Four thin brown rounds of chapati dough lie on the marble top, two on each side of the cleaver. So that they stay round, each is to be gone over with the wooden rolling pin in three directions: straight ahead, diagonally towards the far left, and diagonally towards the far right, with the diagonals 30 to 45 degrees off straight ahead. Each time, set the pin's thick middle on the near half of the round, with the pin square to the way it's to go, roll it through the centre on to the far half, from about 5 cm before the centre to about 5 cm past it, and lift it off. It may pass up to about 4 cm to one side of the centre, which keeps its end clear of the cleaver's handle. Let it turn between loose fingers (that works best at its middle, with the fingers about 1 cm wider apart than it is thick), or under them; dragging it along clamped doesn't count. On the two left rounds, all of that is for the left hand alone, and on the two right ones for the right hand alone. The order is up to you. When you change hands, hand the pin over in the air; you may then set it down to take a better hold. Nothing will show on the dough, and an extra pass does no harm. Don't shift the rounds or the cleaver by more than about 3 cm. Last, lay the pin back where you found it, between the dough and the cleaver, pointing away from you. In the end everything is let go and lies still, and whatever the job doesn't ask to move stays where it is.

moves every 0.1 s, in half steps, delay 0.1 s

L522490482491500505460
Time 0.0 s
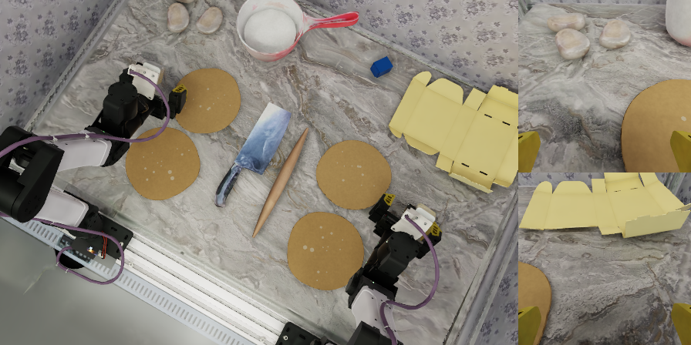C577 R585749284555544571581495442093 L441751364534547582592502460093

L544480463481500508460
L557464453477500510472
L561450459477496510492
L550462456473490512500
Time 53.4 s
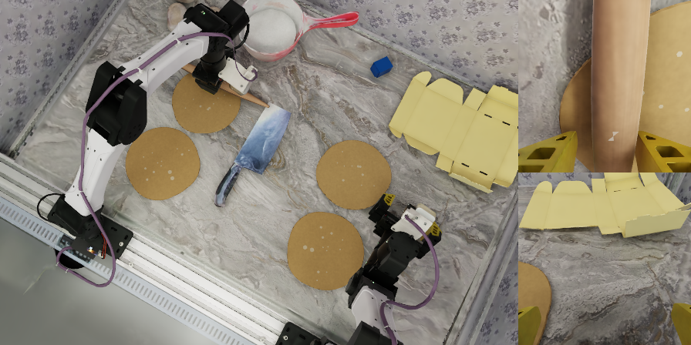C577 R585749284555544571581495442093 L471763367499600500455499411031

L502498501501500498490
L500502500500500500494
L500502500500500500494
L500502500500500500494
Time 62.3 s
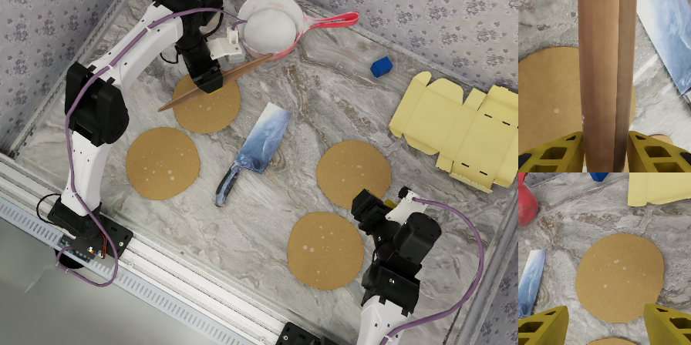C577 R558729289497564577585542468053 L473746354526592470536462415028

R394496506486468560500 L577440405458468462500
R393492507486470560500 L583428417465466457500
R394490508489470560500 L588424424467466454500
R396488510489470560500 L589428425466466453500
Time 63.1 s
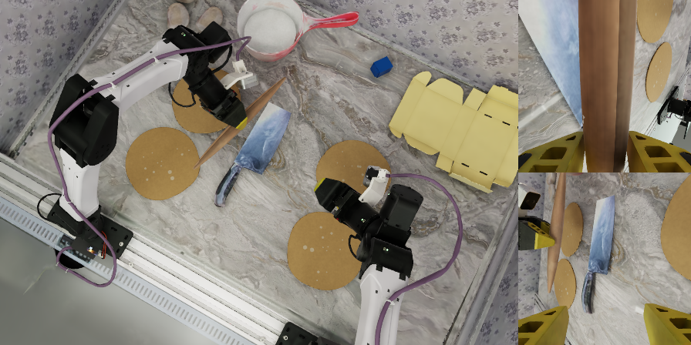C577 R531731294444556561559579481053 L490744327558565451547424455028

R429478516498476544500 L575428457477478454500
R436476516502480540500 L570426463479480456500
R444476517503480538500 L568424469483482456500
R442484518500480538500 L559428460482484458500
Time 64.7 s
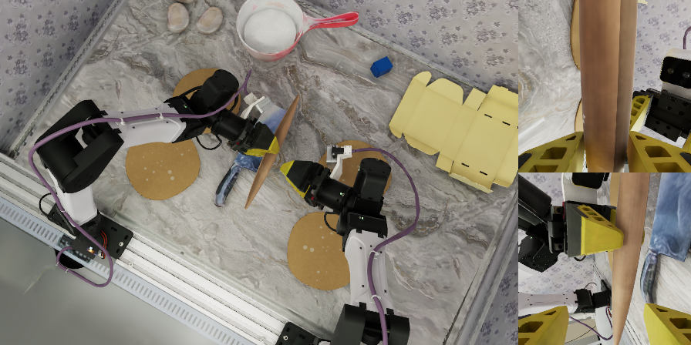C577 R513731302417530547527595487053 L508742314584534458535407494028

R484504488497492510500 L506440482510506477500
R484506485495490509500 L506442482510508477500
R485508483495490509500 L505444481509508479500
R488508486494492508500 L505446484510508480500
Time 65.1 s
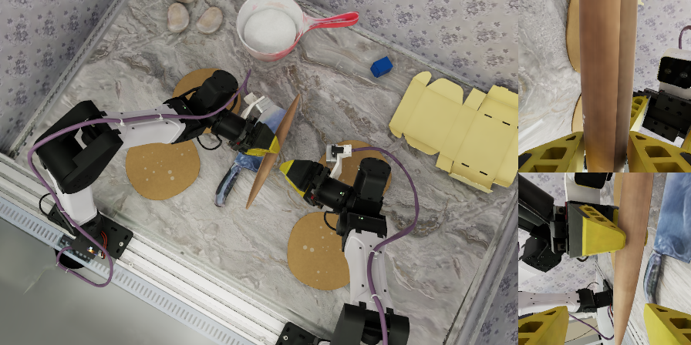C577 R512730302416528547525596488053 L508740314585533458534406494028

R491508488496496505500 L504456488508506483500
R495504493 L502474494506504489500
L501494498
hold
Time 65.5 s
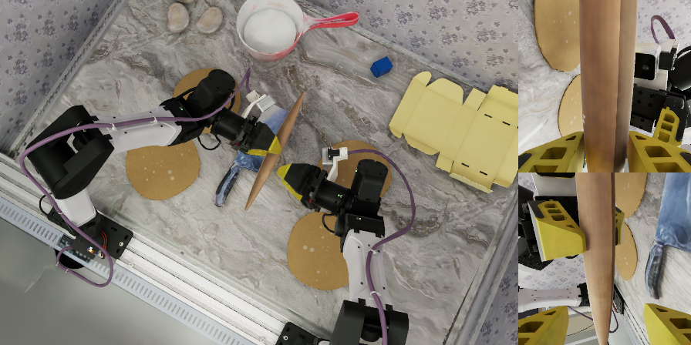C577 R511731300414527544523596486053 L509733312586528457526404490028

R502498504 L500506500
R502498504 L499506502
R502498504 L499506502
L499506502
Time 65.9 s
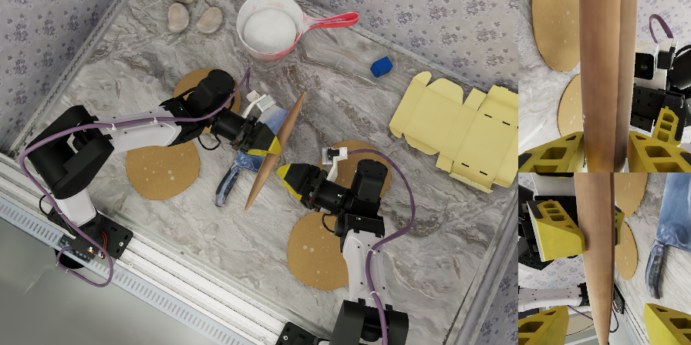C577 R510731300414526544523596487053 L509733312586527457525404489028

L500506500
L499506502
L499506502
L500506500
L500506500
L500506500
L500506500
L499504502
L499506502
L500504500
R487500510 L500504500
R475502516 L500504500
R467504520502500497500 L502504501
R478504515 L500504500
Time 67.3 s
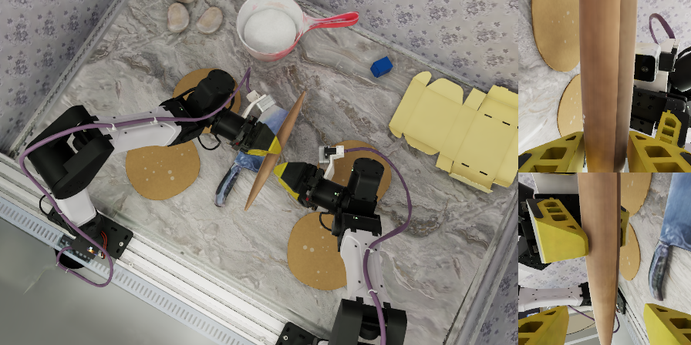C577 R508731301413526542522597487053 L509733312586527457525404489028

R486506517 L500504500
R489506517502506497500 L500504500
R486508517 L500504500
R486510514 L502504501
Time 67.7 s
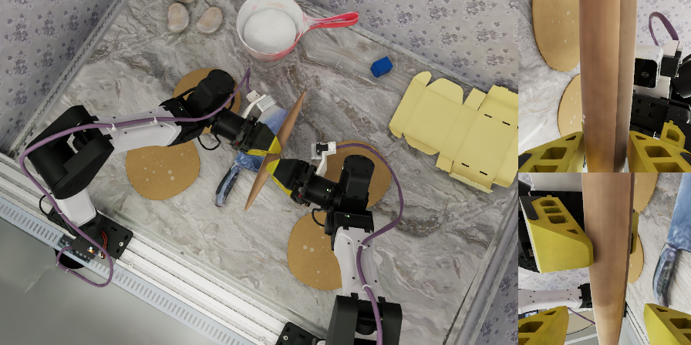C577 R504731302413526542523597488053 L509733312586527457525404489028

R487510513
R487512513
R489512511
R495510509
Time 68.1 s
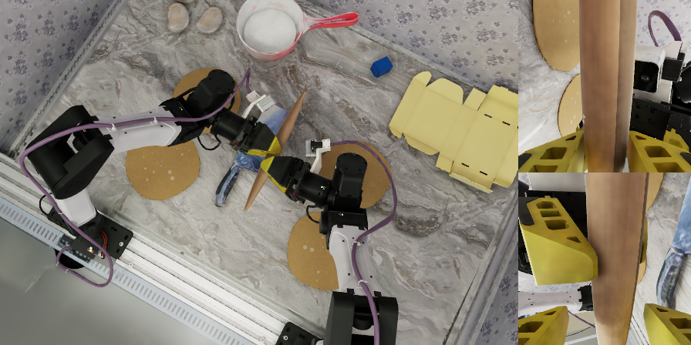C577 R502731304413525542523597489053 L509733312586528457526404489028

R499508507
R503508505
R502508504
R502508504
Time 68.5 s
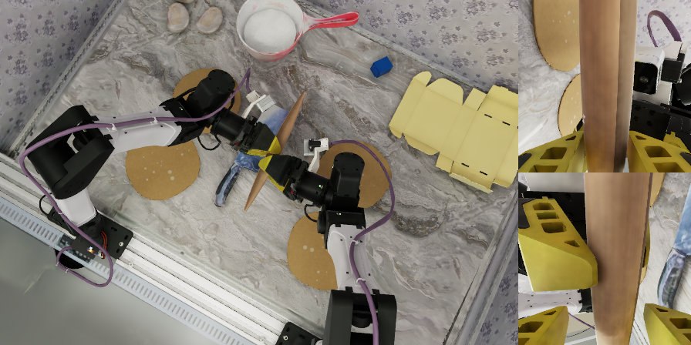C577 R501732304413525543523597489053 L509734312586528457526404489028

R502508504
R502508501
R500508500
R500506497
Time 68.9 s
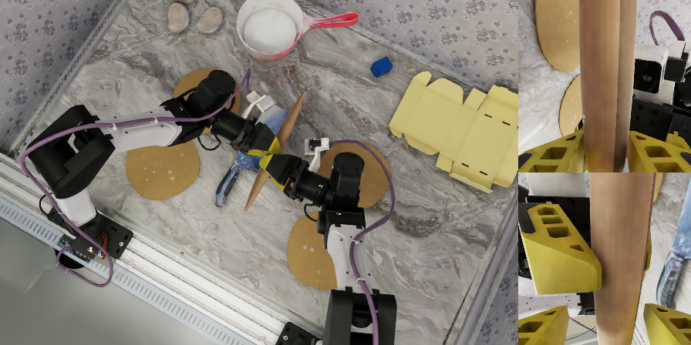C577 R502732305414526544524597489053 L509734312586528457526404490028

R500506497
R500506497
hold
hold
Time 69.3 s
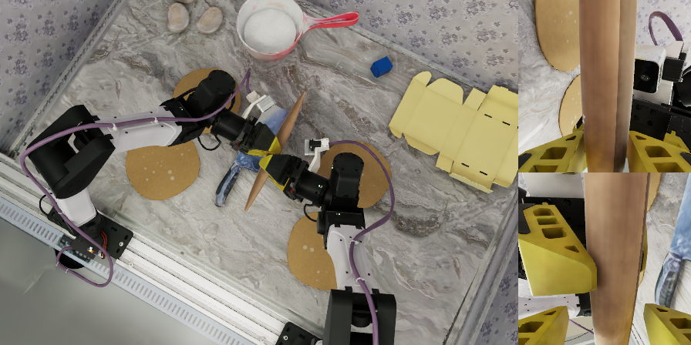C577 R502732305414527544524596488053 L509734312586528457526404490028

hold
hold
hold
R500500500500498500468
R500500500500498500468
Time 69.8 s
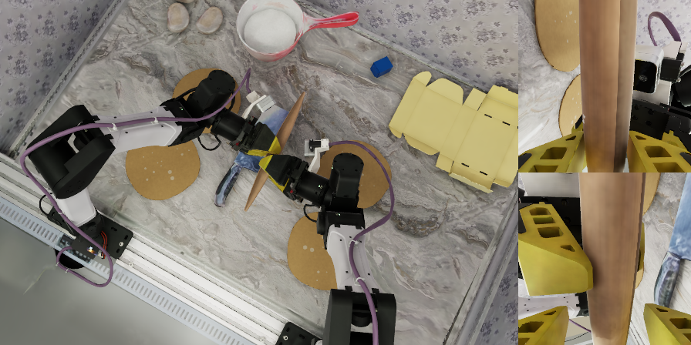C577 R501733305414527544524596488037 L509734312586528457526404490028

R500498500500498500483
R498494499502498501494
R498494499502498501494
R498494499502498501494
R498494499502498501504
R498494499
R498494499
R498494499
R498494499
R498494499
R498494499
R498494499
R498494499
R498494499
R498494499
R498494499
R498494499
R498494499
R498496499
R498496499
R498496499
R500496500
R500496500
R500496500
R498496499
R498496499
R498496499
R500496500
R500496500
L500498500500500500540
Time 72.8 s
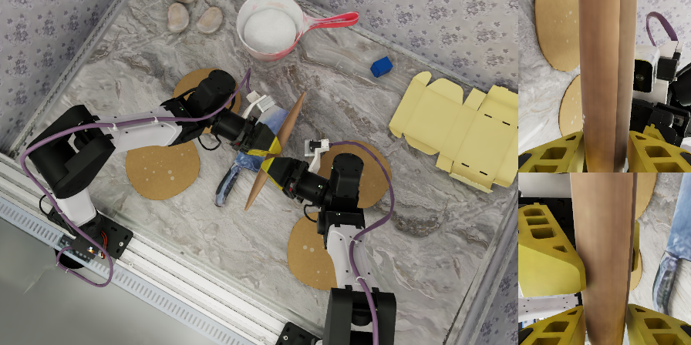C577 R502733305415527544524596487026 L509734312586528457526404490028

L499498502500500500540
R502500504 L497500500500500500528
R507508508499506494500 L497502500500500500505
R507508511499508494500 L496504502
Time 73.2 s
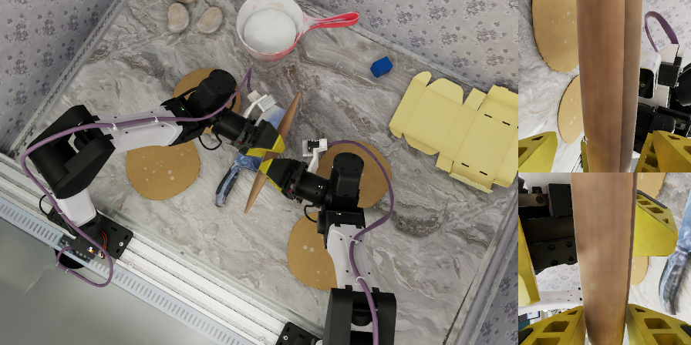C577 R501732304412524541522597489026 L509733312586528457526404489069

R505508509499508494500 L497504500
R507510508499508494500 L496504499
R507508508498508496500 L496504499
R503506505498506496500 L470496512
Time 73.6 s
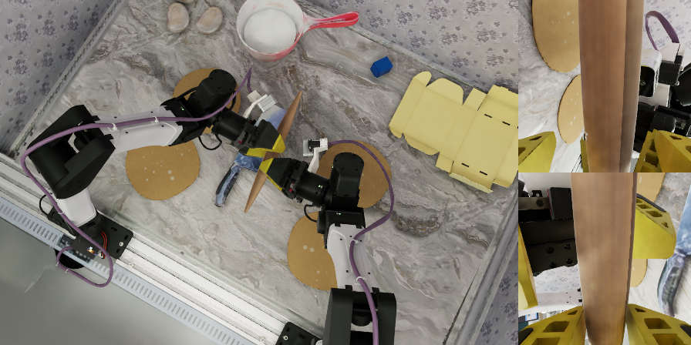C577 R501732304413525542523597489026 L509733312586528457526404489070

R503504502 L443490524
L437488525
R520506478499498494500 L424480519
R540510455497494490500 L418478507494506501500
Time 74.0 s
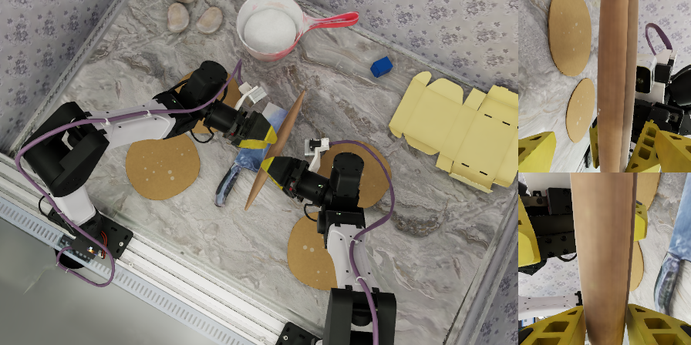C577 R502733305414527544524596488026 L504733318587529460526404488070

R546510447499492489500 L423482501493508499500
R546510442499484482500 L415486502495508509500
R533512439499476476500 L409488502499508517500
R518508445499474479500 L421484497501508518500
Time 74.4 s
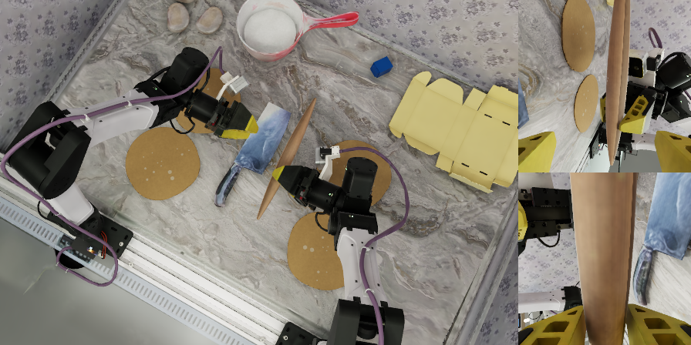C577 R509735300417535543534593489026 L494732323587531461528405487070

R518512438496474476500 L419472503505508519500
R522520430492476471500 L412476499504508524500
R521518440493480474500 L420482498503506522500
R524520437492480471500 L413488498503504528500
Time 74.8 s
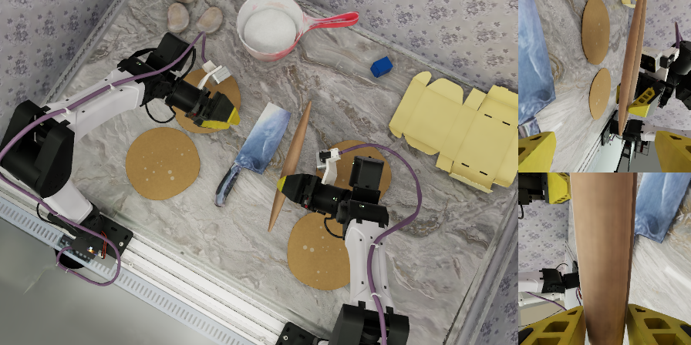C577 R511736295418547533548587496026 L484729328583540462535409480070

R523520435492478468500 L407494493502504532500
R523514442491480473500 L418490494501504528500
R524512440492480471500 L413488498501504528500
R525512436492480468500 L408490497502504530500
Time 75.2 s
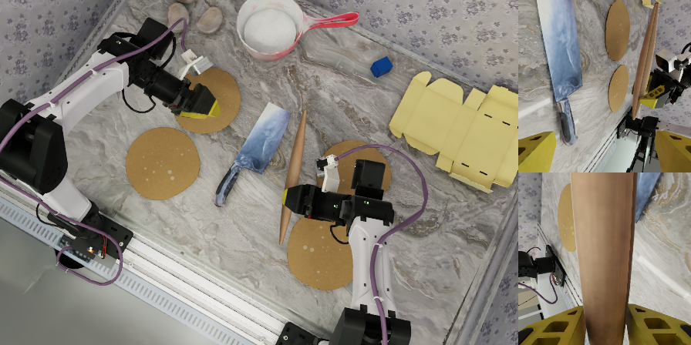C577 R514739289424560525563578502026 L473729332578552465546415474070

R521510440493482474500 L419492493499504527500
R523510439491482473500 L415494494499502530500
R523514439491480470500 L411492496498504532500
R519512444490484474500 L421490494498502529500
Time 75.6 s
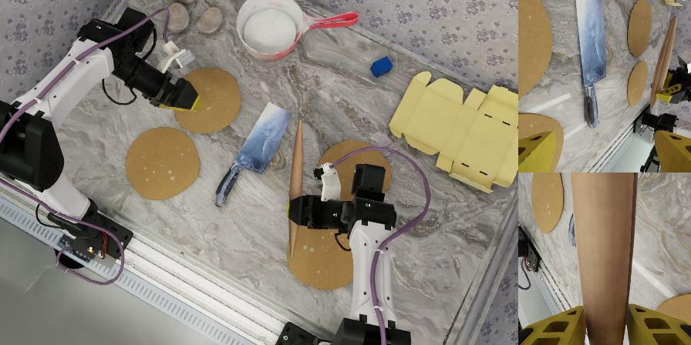C577 R518741283433572519574567509026 L461728335571563469555423469070

R519514436491480470500 L444492487492502519500
R521518428490478464500 L468498472487504513500
R520524416487474459500 L482496471485502509500
R520532406483474456500 L487492474486500504500
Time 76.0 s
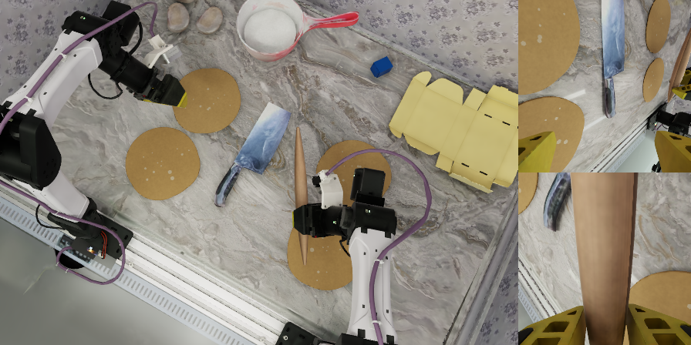C577 R522741278446583516584551518026 L454728337565570471561429465070

R521540402480474454500 L490492477486500504500
R525544400480474454500 L492492478486498504500
R525544403481474452500 L492492481488498503500
R528542403481476452500 L494494485490498503500
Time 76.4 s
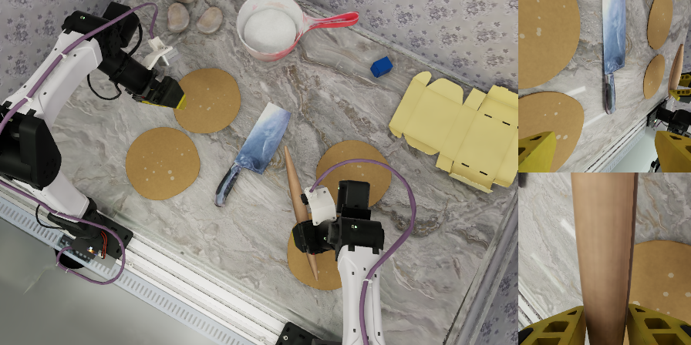C577 R524745269465593510590530530026 L454728336564570469562429466070

R529542405481476450500 L495494491493498502500
R532542408482476448500 L497494495
R532548408482482458500 L498496499
R534550412483490469500
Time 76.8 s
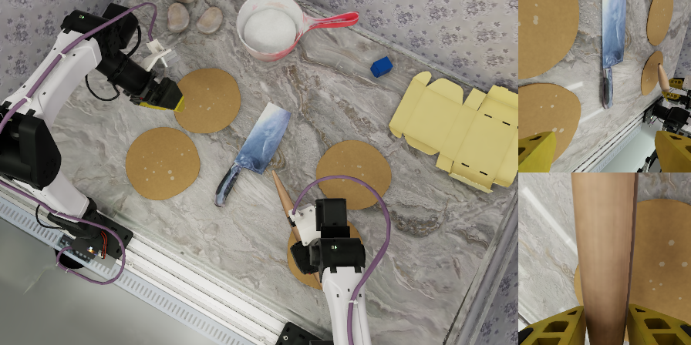C577 R526750257489599505589508544026 L453727334563570467563429469070

R532546424487496477500
R524540440491496483500
R516530457493498487500
R512530471493498492500
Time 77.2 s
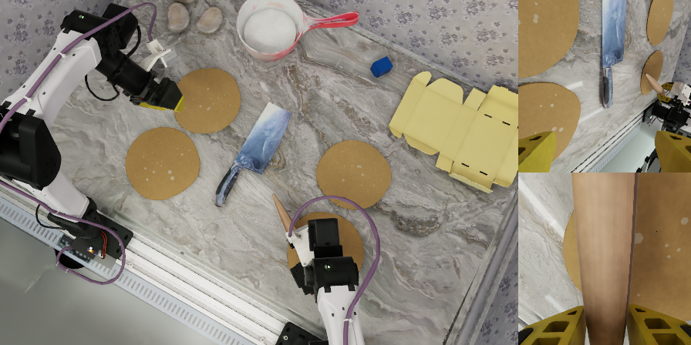C577 R529754249497600501589502546026 L453727334563570467563429469070

R509532479494500495500
R508534481494502495500
R508534481492502497500
R506534482491502495500
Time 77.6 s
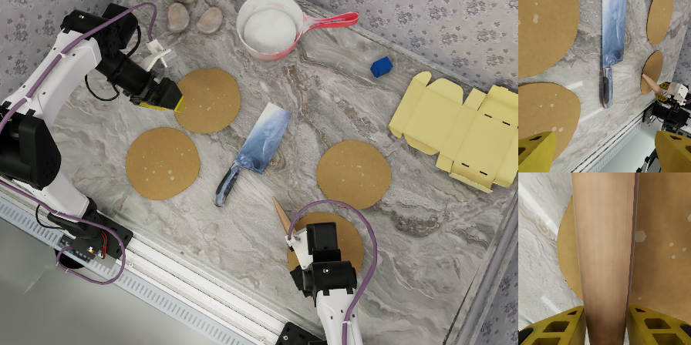C577 R529757249498600503588500547026 L453727334563570467563429469070

R505536481490502497500
R506536479490502497500
R506532477490502497500
R506526477490502497500
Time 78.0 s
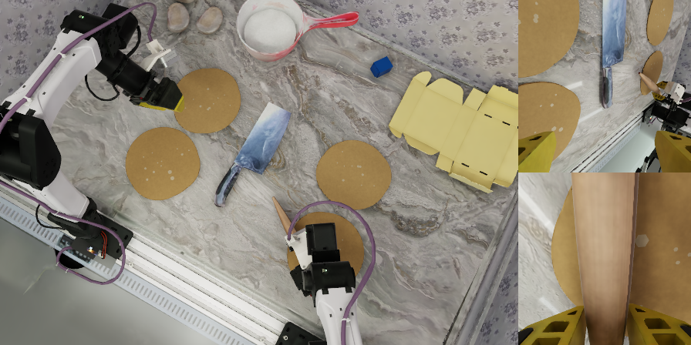C577 R529759249498600503588500547026 L453727334563570467563429470070

R506522477488502496500
R506520477488502496500
R507520475487502497500
R506516477490502497500
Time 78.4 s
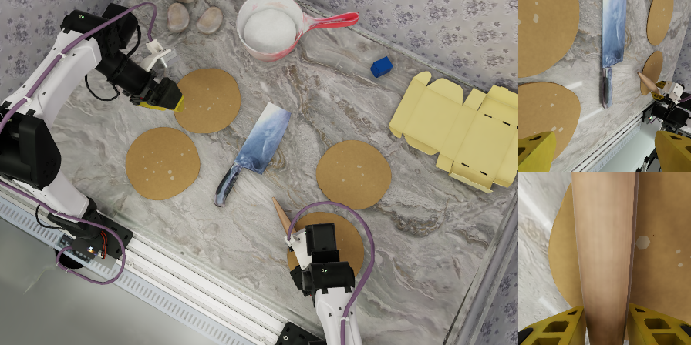C577 R529760249499600503588500547026 L453727334563570467563429470070

R504510485493502499500
R503504492
R501502496
R501502496
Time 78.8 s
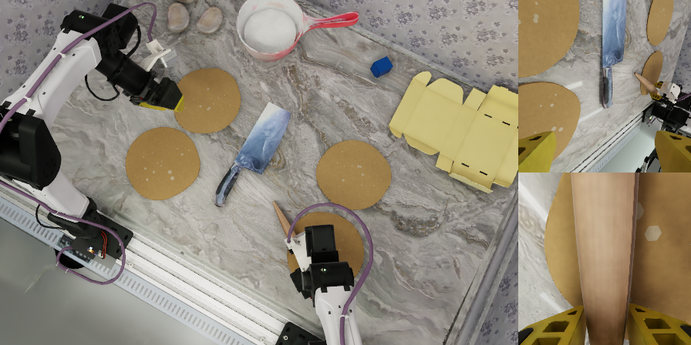C577 R530762247500600500588500547026 L453727334563570467563429470070

R501502496
R501502496
R501502496
R501502496
R500498497497500500514
R500496500497502500513
R493496512498502499508
R486494527
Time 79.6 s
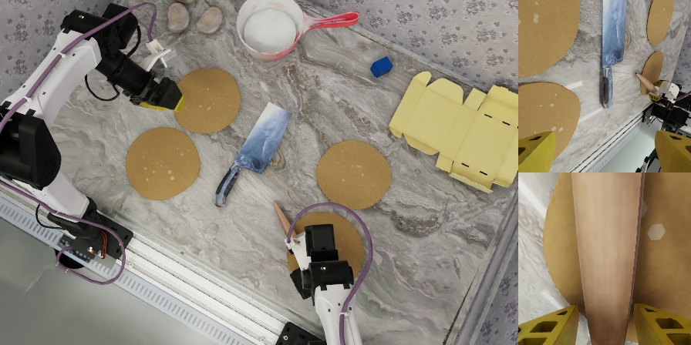C577 R530763246500600498588501547038 L453727334563570467563429470070

R482492539
R482486549507502501500
R481486554510500503500
R481486554515500504500
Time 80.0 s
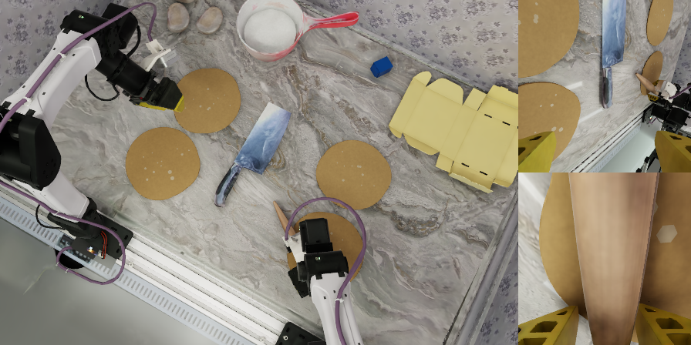C577 R529764246503600491589502546038 L453727334563570467563429470070

R478486557518500506500
R476486563521500506500
R472486567522498507500
R472486572522498507500
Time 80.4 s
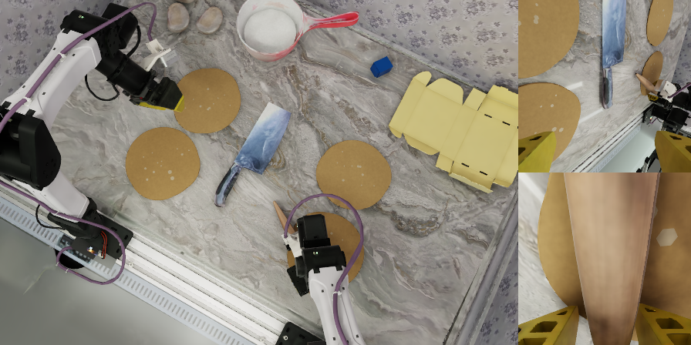C577 R529764247504599489589502546038 L453727334563570467563429469070

R473486570521500509500
R475486561521500509500
R479488550518500509500
R479488540517500508500
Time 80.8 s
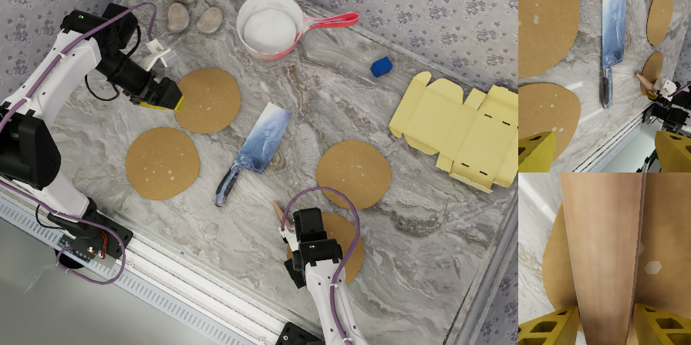C577 R528764251504600492589500546038 L453727334563570467563429469070

R479486540517500508500
R479486540517500508500
R479486540517500508500
R483488535514500508500
R490490520508502506500
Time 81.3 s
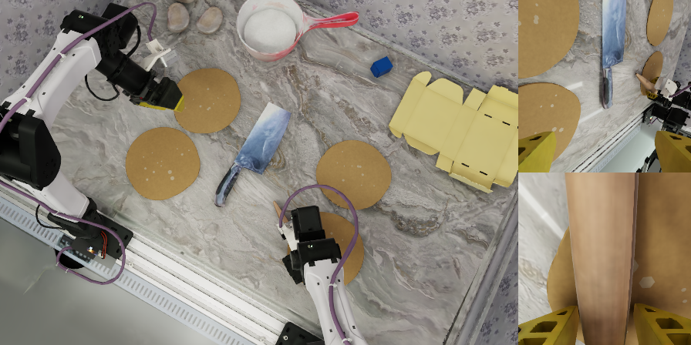C577 R526763255502600497588499547038 L453727334563570467563429469070

R496496499
R501498493
R502498491
R503498492
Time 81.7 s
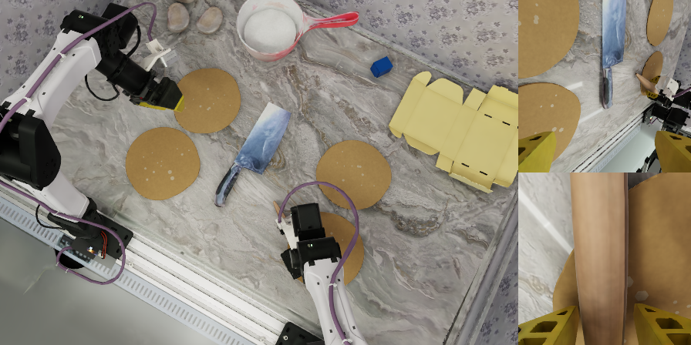C577 R525762257500600500589500546038 L453727334563570467563429469070

R503498492
R503498492
R503498492
R503498492
R502498491
R502500491
R502500494
